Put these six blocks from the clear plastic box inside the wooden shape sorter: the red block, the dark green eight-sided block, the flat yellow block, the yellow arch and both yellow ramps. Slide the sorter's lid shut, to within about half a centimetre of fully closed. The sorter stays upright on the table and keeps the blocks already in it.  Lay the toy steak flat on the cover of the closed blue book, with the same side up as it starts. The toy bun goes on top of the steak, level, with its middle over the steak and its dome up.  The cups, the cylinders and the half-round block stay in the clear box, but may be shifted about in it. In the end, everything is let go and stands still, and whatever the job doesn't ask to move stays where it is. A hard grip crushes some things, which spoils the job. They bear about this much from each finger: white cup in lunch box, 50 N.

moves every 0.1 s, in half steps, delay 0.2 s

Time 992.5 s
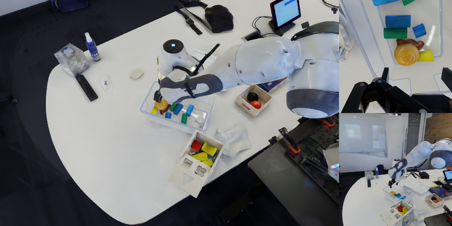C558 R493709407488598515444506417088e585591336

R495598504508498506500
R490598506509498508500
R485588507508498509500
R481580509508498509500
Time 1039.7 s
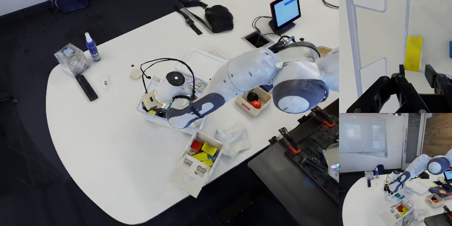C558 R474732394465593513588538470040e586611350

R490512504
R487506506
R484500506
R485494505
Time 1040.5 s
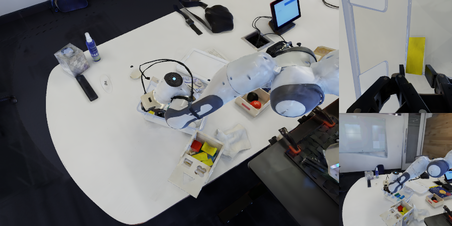C558 R473735395465593513587537469040e586616350

hold
R502500499
R502502499
R502506499
R502510499
R502514499
R501516502
R501516502
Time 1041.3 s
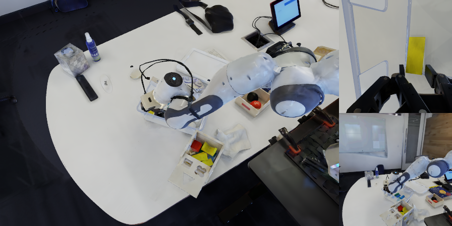C558 R473735395465593513587537469040e586616350

R498514501
R498510501
R497506503
hold
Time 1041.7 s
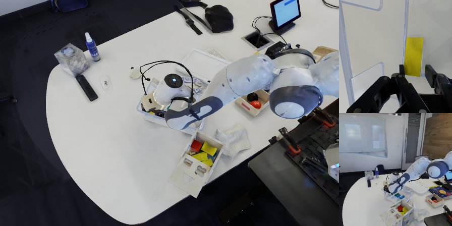C558 R473737395465593513588537469040e587617350

hold
hold
hold
hold
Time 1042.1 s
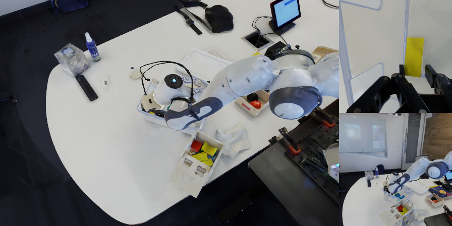C558 R473737395465593513587537469040e587618350

hold
hold
hold
hold
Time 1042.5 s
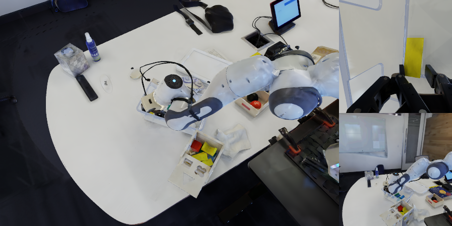C558 R473737395465593513587537469040e587619349

R504498499502498499500
R507500499502496499500
R511500498503490495500
R516500497503486492500
R519504497504480486500
R520504499503476482500
R517502501503476482500
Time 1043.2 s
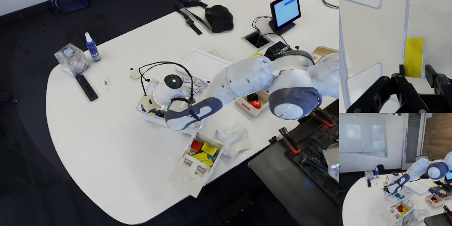C558 R473738395466593513589536472040e587619350

R515504502501478483500
R510504505501484489500
R505504503500490494500
R503504503500492497500
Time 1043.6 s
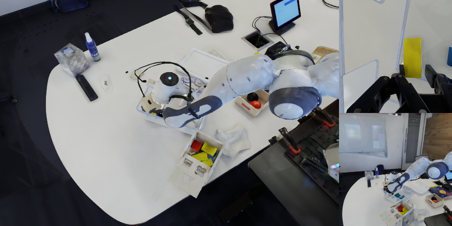C558 R475738395473596510594528481040e587619350

R503504500502494499500
hold
hold
R500500500500498500460
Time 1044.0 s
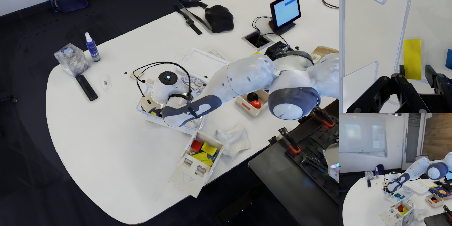C558 R476739395474596510595527483040e587620350

R501500502500498500460
R503498500500500500464
R502500499500500500467
R502500499500500500468
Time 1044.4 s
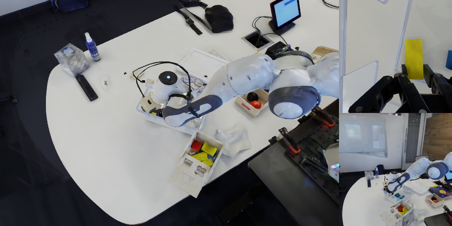C558 R476739395474596510595527485033e587620351

R502500499500500500468
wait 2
R505478496
R507458496
R513414494
R522374492
R532342485
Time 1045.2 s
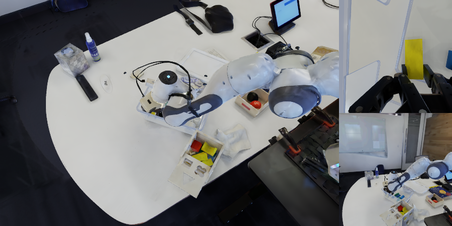C558 R475737395474596510595527485033e587617351

R544326480
R548370479
R570396458498504491490
R586416441498508489490
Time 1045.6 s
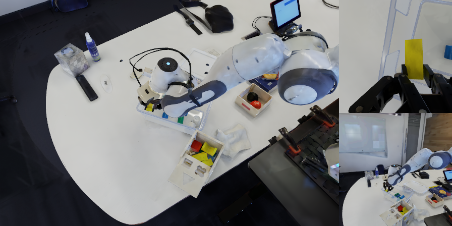C558 R474718396472595511594530485033e587601351

R598440423498512486490
R601452415501516486490
R602462416504520486490
R586470441505518490490
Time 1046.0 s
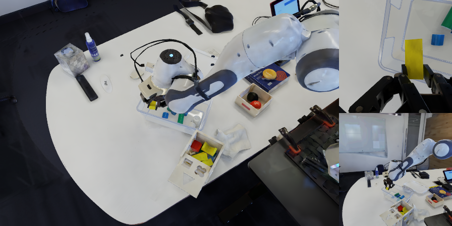C558 R480707388476597509595526484033e590585347

R586472446505518490490
R587472448506518492490
R591472443506520492490
R577472452505518493490
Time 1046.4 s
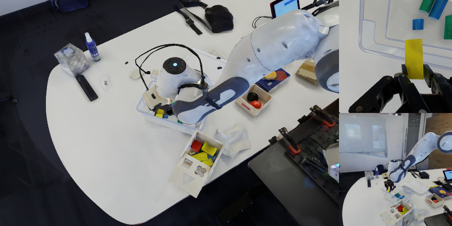C558 R488705378481598511596521479033e591576340

R579470447505518493490
R580470446506520495490
R588470440506522492490
R577470452506518495490
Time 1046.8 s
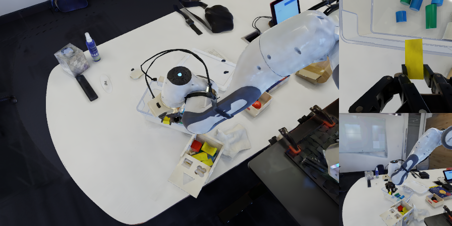C558 R497704367487598514595516474033e593569332

R577470449506518495490
R580468449505520493490
R588468442505522493490
R577470454503520495490
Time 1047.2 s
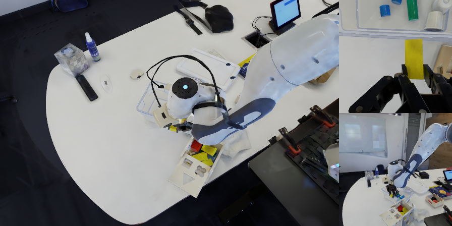C558 R504703358492598517594513469033e596564325

R580470452505520493490
R583468449505520493490
R589468444506522492490
R578470453505520493490
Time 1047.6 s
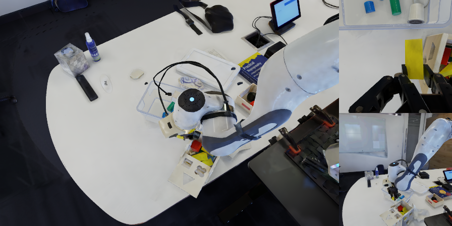C558 R512702348496598519592511463032e599560318

R575470456505520493490
R572472461505518493490
R569472467505518496490
R563474472505516496490
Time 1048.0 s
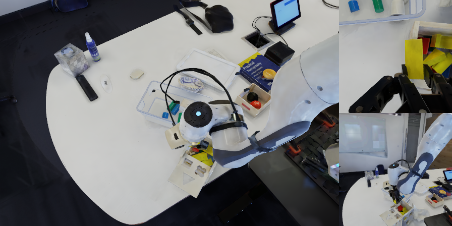C558 R519700339501598522591508458032e602556313

R557474477503516497490
R549476486503514497490
R546478492503514497490
R541478496503512497490
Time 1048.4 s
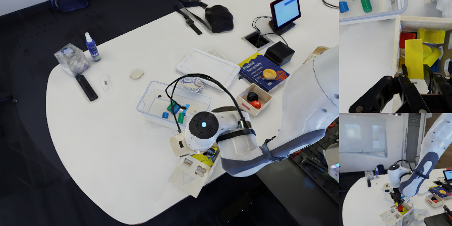C558 R524699334504597523589507455032e605554309

R541478496502512499490
R539478496502512499490
R540480494502512499490
R537480494502512499490
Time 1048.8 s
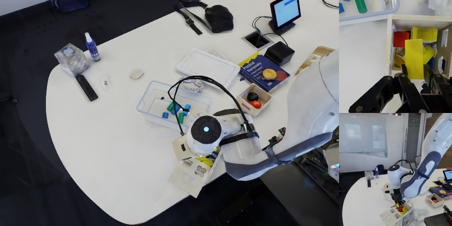C558 R527699331505597524588506453032e606553308

R534480500502510499490
R530480503503510500490
R528480508503510500490
R526482509503510500490
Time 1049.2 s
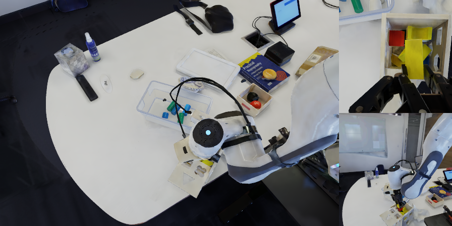C558 R529698329506597524588506452032e607552307

R526482509500508500490
R526482509500508500490
R522484507500508500490
R517486504
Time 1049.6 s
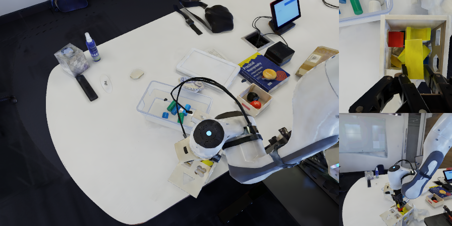C558 R530698329507597525587506451032e608552307

R510492499
hold
hold
R496504501
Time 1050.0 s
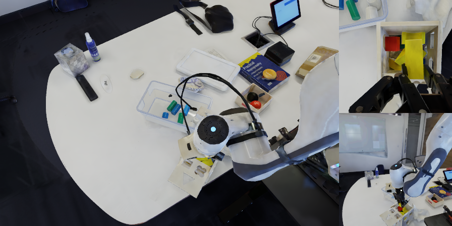C558 R532696330507597524585506448032e610549307

R494504502
R494504502
R494504502
R494504502
R494504502
R494504502
R494504502
R494528500499498498490e481518493
R493578498495498497490e452550478
R496626498493498495490e426584466
R494638500493498498490e423592463
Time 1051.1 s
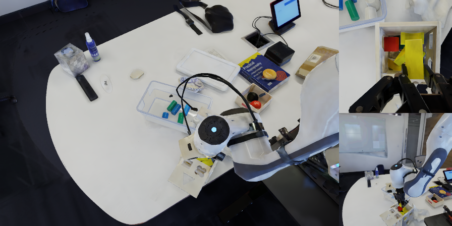C558 R533697330508597524585506448032e609550307

R492606499e440574470
R487564498
R483524493
R482502492495498504490
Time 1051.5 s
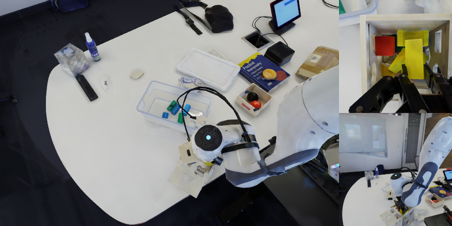C558 R535713331511597523585503448032e601559303

R485496492494498502490
R492498494
R499500496
R503502497
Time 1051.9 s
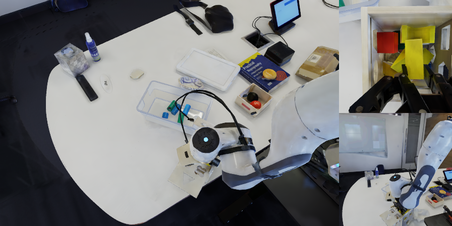C558 R532714330510597522586503449032e599562302

R504502499
R504502499
R504502499
R504502499
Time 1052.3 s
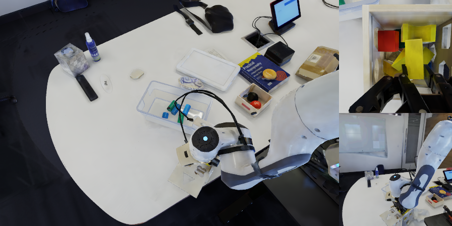C558 R532714330510597521586503449032e599562302

hold
hold
hold
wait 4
R499498498501500502514
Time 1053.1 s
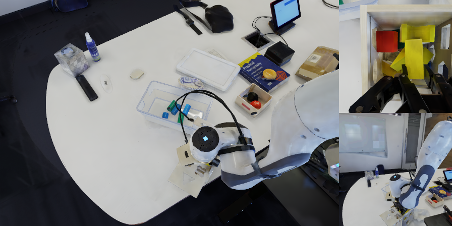C558 R533715330510597521586502449032e599562303

R500496500501500502510
R500496500501500502510
hold
hold
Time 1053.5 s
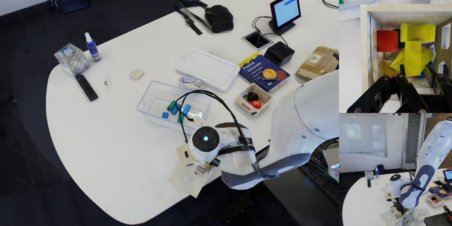C558 R532715330509597521586503449040e599562303

hold
hold
hold
hold
R501496502
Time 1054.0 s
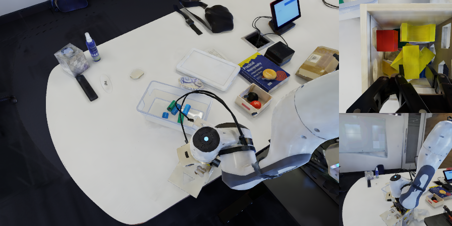C558 R532715330509597521586503449042e599562303

hold
hold
hold
hold
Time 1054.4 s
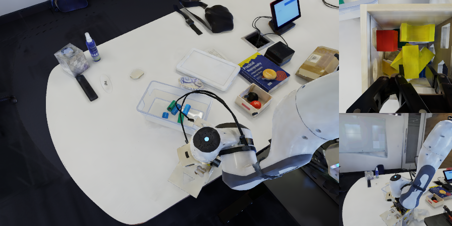C558 R533714330509597521586503449042e600562302

hold
R499484498
R497466497
R494432490
R496404483
R486404462496500498500
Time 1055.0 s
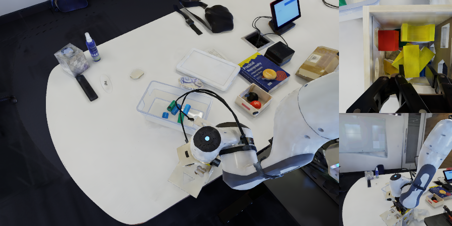C558 R532712329508597522586504449042e601560302

R478414445492500499500
R468452433487500501500
R458488425486500502500
R454512423484502500500
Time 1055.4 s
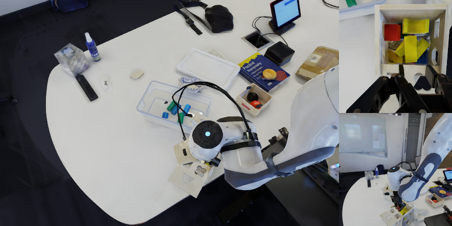C558 R529701325507598520586505449042e606554302

R447528421484502500500
R439536421484502500500
R434542425484502500500
R434544427484502500500
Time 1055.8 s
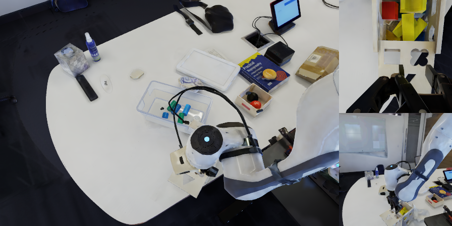C558 R523697313503599514586504449042e607553302

R439542436484500500500
R444538445486500499500
R451534453487500501500
R457530460489498499500
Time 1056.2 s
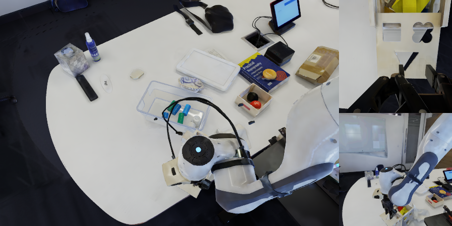C558 R517700303501600508586503448042e604557301

R465526469490498498500
R469526474492498499500
R472524477490498498500
R473524475490498498500
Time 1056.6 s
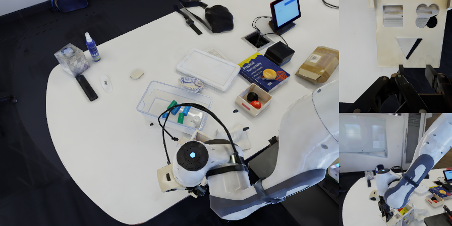C558 R513702298500600505585503448042e601560300

R472524474490498498500
R472524474492498499500
R473524475493498498500
R477522480493498498500
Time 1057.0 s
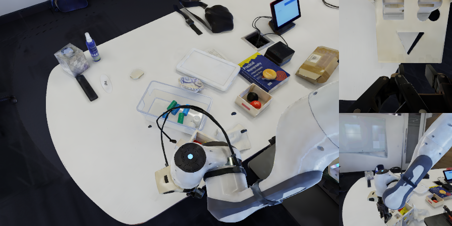C558 R511703296499600503585502448042e600561300

R481522485493498498500
R484520488493498498500
R485520489495498497500
R485518489495498497500
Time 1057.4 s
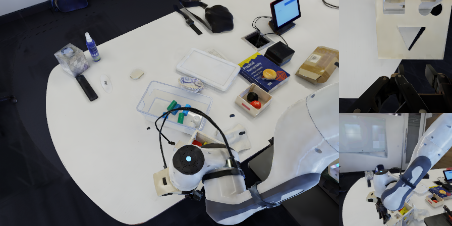C558 R510703295499600503585502448042e600562300

R485518489495498497500
R486518491495498497500
R490512495
R495506497
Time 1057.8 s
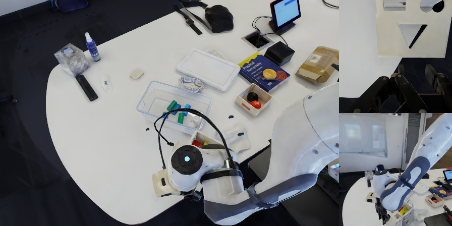C558 R509704294499600502585502448042e599563300

hold
R502496499
R504496499
R503496500
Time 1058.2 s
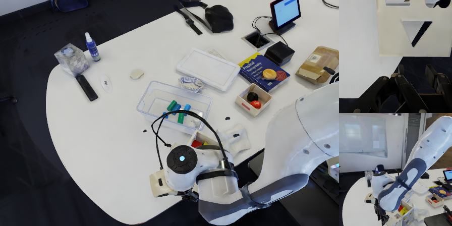C558 R508706293500600500586500448042e597566300

R504496502
R504496502
R504496502
R504496502
R504496502
R504496502
R505510503
R505522503
R510530512
R514538519
R521534540
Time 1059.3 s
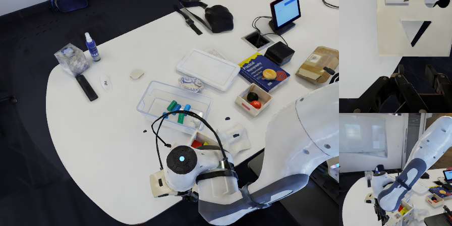C558 R508707293501600500586499448042e597566300

R527526556
R535518568
R543510574
R547502573
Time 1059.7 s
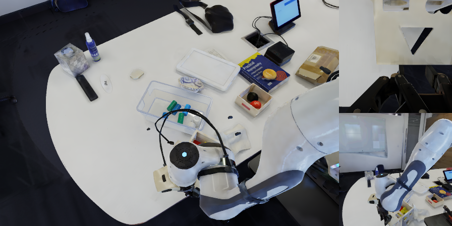C558 R511710299502600500586499448042e596566302

R545496564
R540492550
R534492539
R529492530
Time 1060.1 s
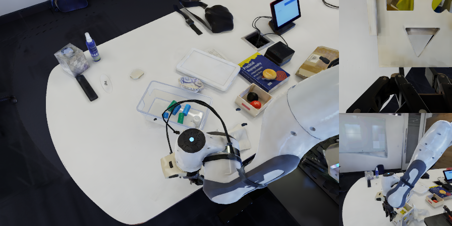C558 R517712310502600500585498448042e597564306

R525494526
R523494523
R517494517
R516496515
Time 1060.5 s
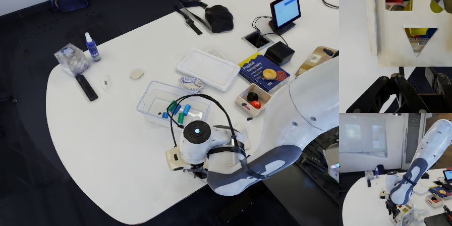C558 R520712315502600500586498448042e598562308

R513496515
R513496515
R513496515
R512496514
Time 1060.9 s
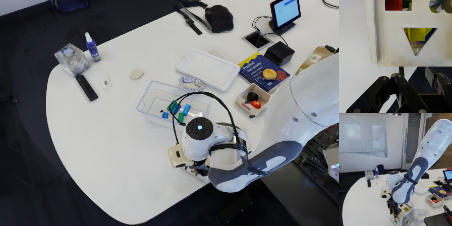C558 R522712317502600500586498448042e598561309

R511496509
R507496505
R505496503
R504496502
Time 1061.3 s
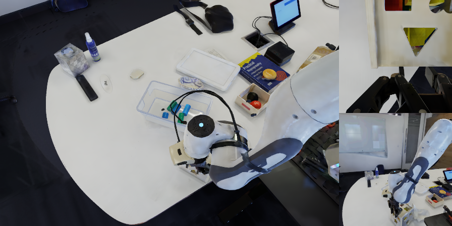C558 R523712318502600500586498448042e599560310

R504498502
R504498502
R504498502
R503498503
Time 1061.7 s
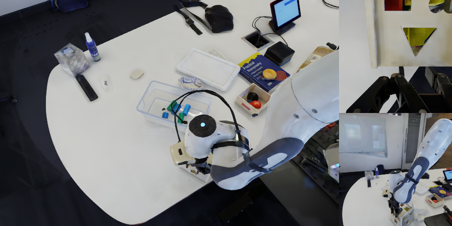C558 R523711318501600500586499448042e599560311

R503500503
hold
hold
hold
